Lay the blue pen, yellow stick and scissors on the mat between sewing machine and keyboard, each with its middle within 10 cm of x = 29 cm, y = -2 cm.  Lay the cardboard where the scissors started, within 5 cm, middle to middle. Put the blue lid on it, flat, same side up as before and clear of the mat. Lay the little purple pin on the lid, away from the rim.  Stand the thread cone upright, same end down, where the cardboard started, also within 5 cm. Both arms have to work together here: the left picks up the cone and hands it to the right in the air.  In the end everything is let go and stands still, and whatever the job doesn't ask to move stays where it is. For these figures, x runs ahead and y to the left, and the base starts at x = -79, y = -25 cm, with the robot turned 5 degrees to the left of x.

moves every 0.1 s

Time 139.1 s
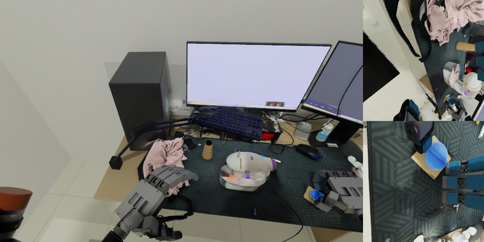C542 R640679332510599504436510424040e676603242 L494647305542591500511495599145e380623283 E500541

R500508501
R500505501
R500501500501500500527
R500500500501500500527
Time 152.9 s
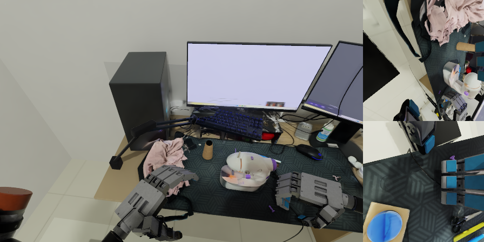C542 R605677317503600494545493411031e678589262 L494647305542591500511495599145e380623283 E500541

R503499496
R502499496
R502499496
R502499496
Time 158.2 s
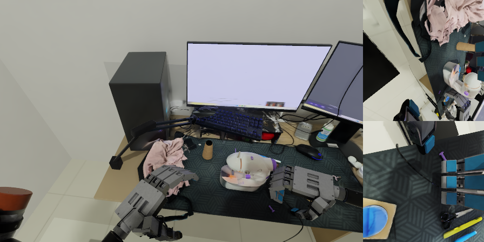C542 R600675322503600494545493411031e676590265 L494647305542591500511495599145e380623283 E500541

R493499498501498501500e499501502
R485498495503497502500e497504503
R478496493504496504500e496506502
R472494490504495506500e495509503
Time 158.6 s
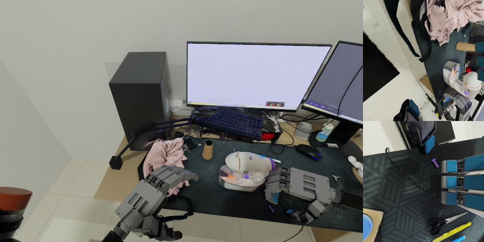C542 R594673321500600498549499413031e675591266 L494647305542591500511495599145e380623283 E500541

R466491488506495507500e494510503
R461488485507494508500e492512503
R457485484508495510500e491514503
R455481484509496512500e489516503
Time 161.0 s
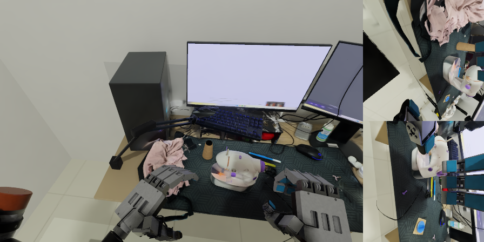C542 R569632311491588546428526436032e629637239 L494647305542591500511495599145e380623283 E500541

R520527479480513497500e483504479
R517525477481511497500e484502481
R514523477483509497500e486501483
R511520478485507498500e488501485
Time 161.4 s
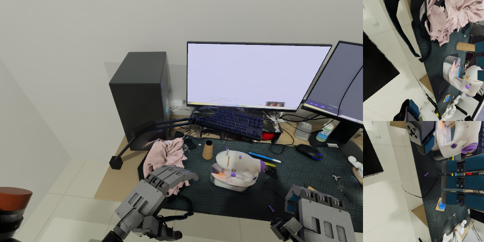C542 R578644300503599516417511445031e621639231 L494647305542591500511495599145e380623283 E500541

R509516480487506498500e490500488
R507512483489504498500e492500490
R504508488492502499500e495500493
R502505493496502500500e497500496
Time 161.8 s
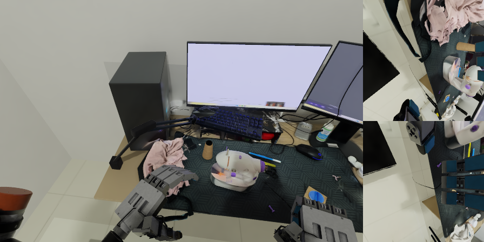C542 R580649293506600501414506449031e618639227 L494647305542591500511495599145e380623283 E500541

R500502497e498500499
R500500500
hold
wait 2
R499502502e499500501
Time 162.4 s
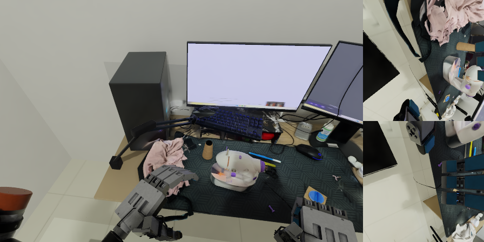C542 R580650293505600501414505449032e617639227 L494647305542591500511495599145e380623283 E500541

R497507508501501499500e496501505
R496514517501503498500e492501510
R496520524501505498500e488501514
R498524529502507499500e486501517
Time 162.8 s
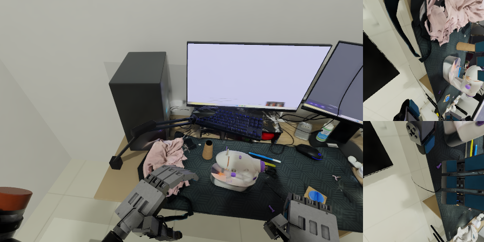C542 R579657302507600502411507454032e614639232 L494647305542591500511495599145e380623283 E500541

R502526533502509499500e484500519
R506527534501511499500e482500520
R510527533500512500500e482499520
R514526531500512500500e484498519
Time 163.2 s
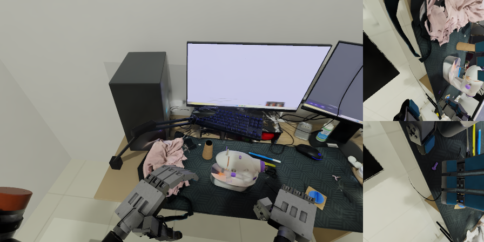C542 R582670316508600502405508470032e607639240 L494647305542591500511495599145e380623283 E500541

R515523526500511500500e486497517
R514518520500510500500e488497514
R512512514501508500500e491497511
R507506508500504500500e496498506
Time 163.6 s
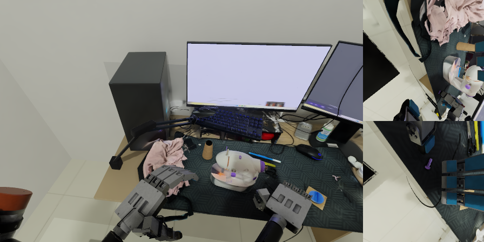C541 R588677324508600502402508483032e602638246 L494647305542591500511495599145e380623283 E500541

R502502503e499499501
hold
hold
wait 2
R503502498500498504500
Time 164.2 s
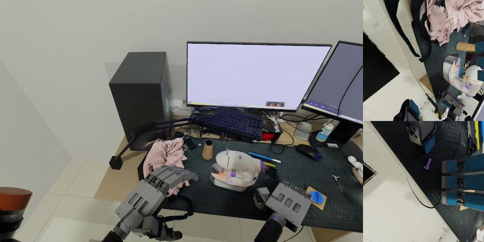C542 R588678324506600501402506483032e603638245 L494647305542591500511495599145e380623283 E500541

R505505496499496508500
R507506494498496509500
R507506494498496509500
R505506497499498504500
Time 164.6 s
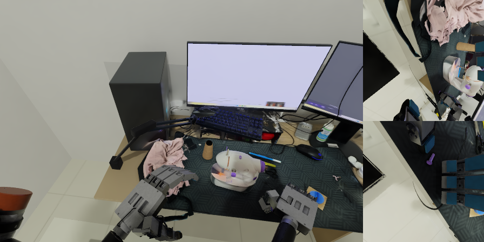C542 R590680322494600499403494477032e611639241 L494647305542591500511495599145e380623283 E500541

R502506499
R500505500
R500505500
R500505500500500500490
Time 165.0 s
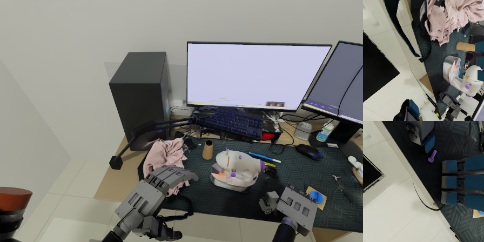C542 R591682322494600499403494477029e612639241 L494647305542591500511495599145e380623283 E500541

R500504500500500500490e504499504
R501504500500500500494e504499505
R502504501500499500495
R501505500500500500492
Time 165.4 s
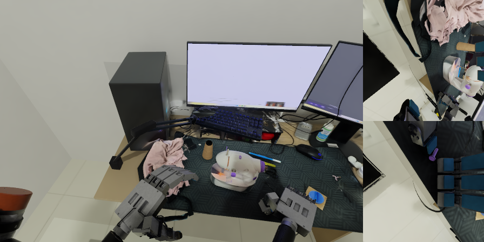C542 R591684323494600499403494477013e613639242 L494647305542591500511495599145e380623283 E500541

R501504500500500500494
R505502498
R510501497500499500500
R511500497
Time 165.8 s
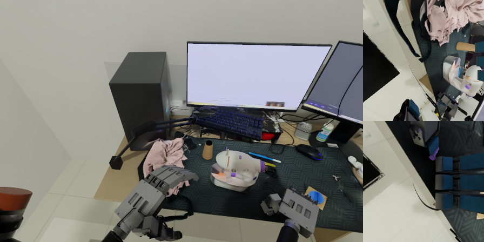C542 R593685322493600500403493476007e616639241 L494647305542591500511495599145e380623283 E500541

R507500498
R506501498499497499500
R508500498499495499500
R509500497500496500500
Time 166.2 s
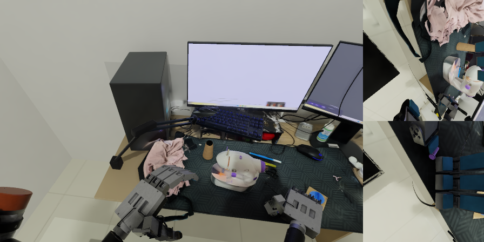C542 R596685321493600499404493471007e621639239 L494647305542591500511495599145e380623283 E500541

R508501497500497500500
R506501498499497499500
R506501498499496499500
R506501498500495500500
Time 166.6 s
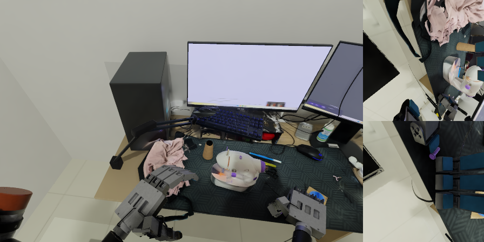C542 R598685321493600499406493466007e626638237 L494647305542591500511495599145e380623283 E500541

R506500498500496499500
R506500498500496499500
R505501498500496500500
R505501498499497499500
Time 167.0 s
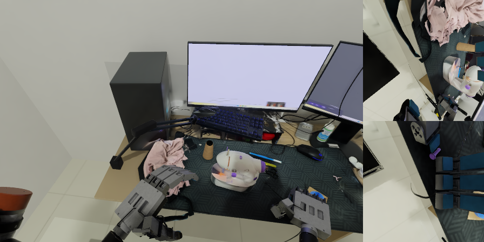C542 R600685320493600499409493460007e632637235 L494647305542591500511495599145e380623283 E500541

R505500499499497499500
R504500499500497499500
R503501500500495499500
R503501501499492500500
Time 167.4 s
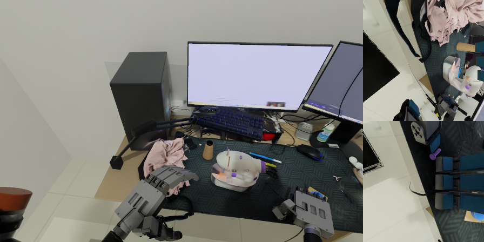C541 R601685320494600498412493453007e637635235 L494647305542591500511495599145e380623283 E500541

R504500501500492500500
R504500500500492499500
R503501500499491499500
R503500501500492499500
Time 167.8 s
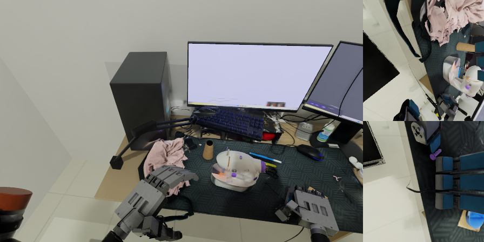C541 R602685320494600497419493442007e645631234 L494647305542591500511495599145e380623283 E500541

R503500501500492499500
R503500501500491500500
R503500501500493499500
R504500502500493499500
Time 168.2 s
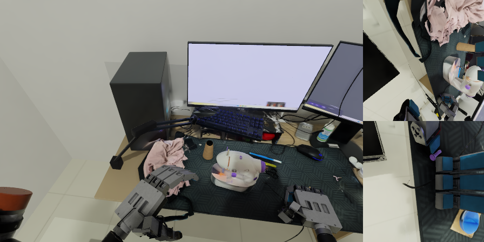C541 R603685321494600496426493433007e652628234 L494647305542591500511495599145e380623283 E500541

R503500502500491500500
R503500501500492499500
R502500501500497499500
hold
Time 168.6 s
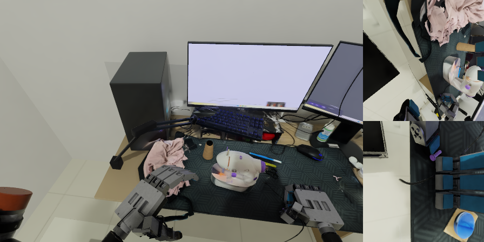C541 R603685321495600496432494427007e658624235 L494647305542591500511495599145e380623283 E500541

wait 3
R501500501500494500500
R502500502500489500500
R504499502500488499500
R504499502500488499500
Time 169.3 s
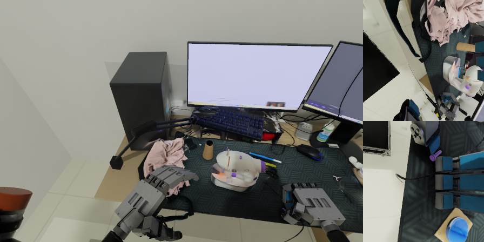C541 R604685322495600495445493417007e664618237 L494647305542591500511495599145e380623283 E500541

R503500503500488499500
R503500503500488499500
R504499503501488499500
R504499504501488499500
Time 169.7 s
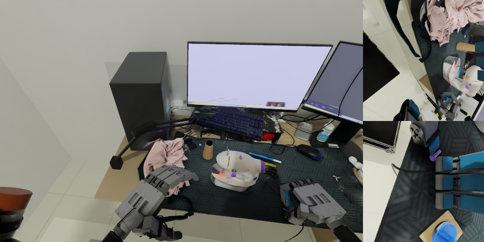C541 R604685323497600495462494408007e670611240 L494647305542591500511495599145e380623283 E500541

R503500504500488499500
R502500504500488499500
R502499504500488499500
R503499504501489499500
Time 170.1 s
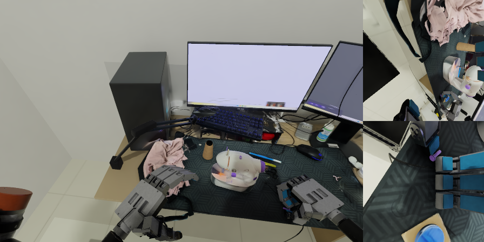C541 R604685324498600494480493402007e674605245 L494647305542591500511495599145e380623283 E500541

R503499504501489499500
R502500503500488499500
R502499504501488499500
R501499505501488500500
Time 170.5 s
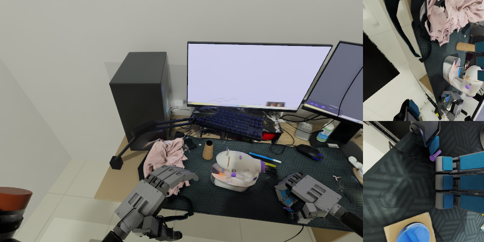C541 R605685325499600494499494400007e676601251 L494647305542591500511495599145e380623283 E500541

R501499504500488500500
R501499504501488499500
R501499504501488499500
R500500504500488499500
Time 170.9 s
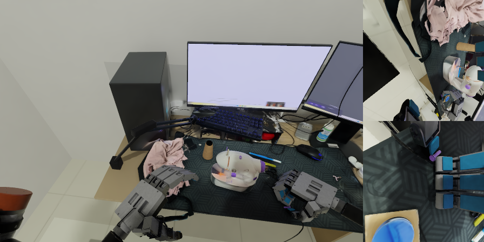C541 R605685326500600493518493402007e675598258 L494647305542591500511495599145e380623283 E500541

R500499503501493499513
R500498502501498500513
R500496500500500500519
R500493500500500500517
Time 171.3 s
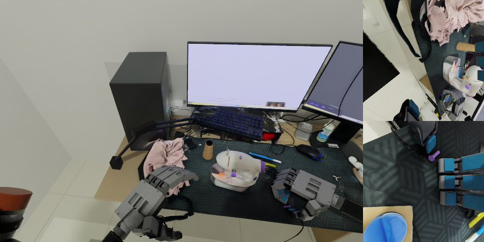C541 R605684326501600494521494402024e675596260 L494647305542591500511495599145e380623283 E500541

R499490497500500500510
R499488495
R499487494
R499487494
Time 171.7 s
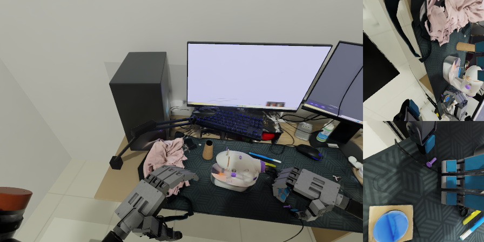C541 R604679324502600494521494402031e678593257 L494647305542591500511495599145e380623283 E500541

R499492496
R499497499
hold
hold
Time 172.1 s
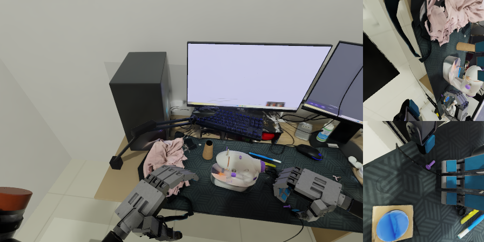C541 R604677324502600494521494402031e678593255 L494647305542591500511495599145e380623283 E500541

hold
R500500501500508500500
R500500501501516500500
R499501497500518500500
R499501497499518500500
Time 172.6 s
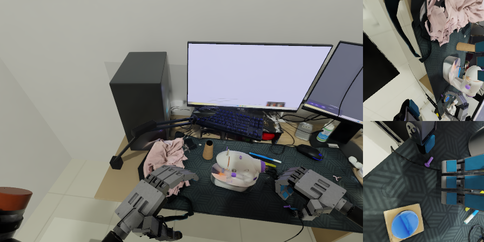C542 R605677325503600497498497400031e678597248 L494647305542591500511495599145e380623283 E500541

R498501497500517501500
R498501497500518500500
R498502496499518500500
R496501497500517501500
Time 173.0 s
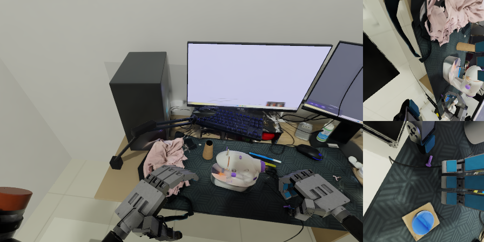C542 R605677325503600497473498404031e675604242 L494647305542591500511495599145e380623283 E500541

R497501498501517501500
R496501498500518501500
R497501498500518500500
R495500499501517501500
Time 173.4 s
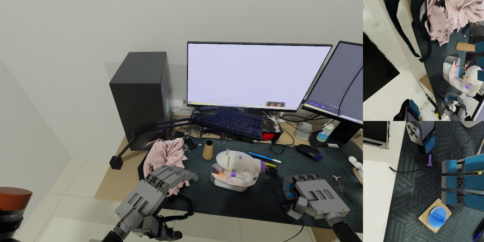C542 R605677325503600498444500417031e665617238 L494647305542591500511495599145e380623283 E500541

R496500499501517501500
R496500499501518500500
R496501500501518500500
R496501500501517500500
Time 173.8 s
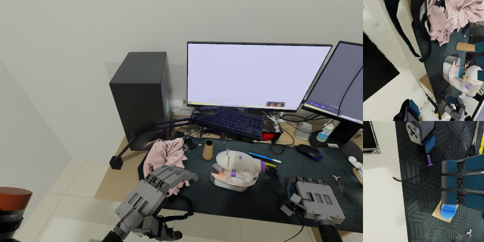C542 R605677325504600499423503436031e650628238 L494647305542591500511495599145e380623283 E500541

R497500500501517500500
R497500501501518500500
R496500501501518500500
R496499501501517500500
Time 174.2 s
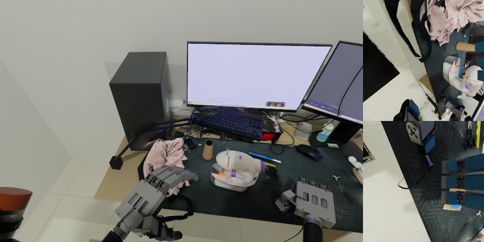C541 R605677325505600499409505460032e633636240 L494647305542591500511495599145e380623283 E500541

R497499502501517500500
R496499502501517500500
R496499501501517500500
R497499501501518500500
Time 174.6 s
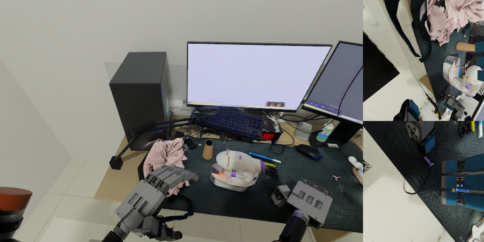C541 R606677326506600499401506487032e616638246 L494647305542591500511495599145e380623283 E500541

R498500502501518499500
R497499502501517499500
R498499502501518499500
R498499502502518500500
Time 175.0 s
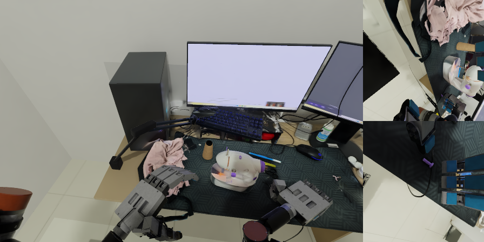C541 R606677326508600499401508515032e601636254 L494647305542591500511495599145e380623283 E500541

R498498501501509500500
hold
hold
hold
R502505497
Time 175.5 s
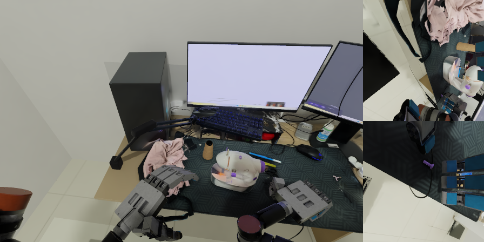C541 R605678326507600499402508520032e597635255 L494647305542591500511495599145e380623283 E500541

R505509494500499500500
R506510492500498500500
R504507494
R502506498
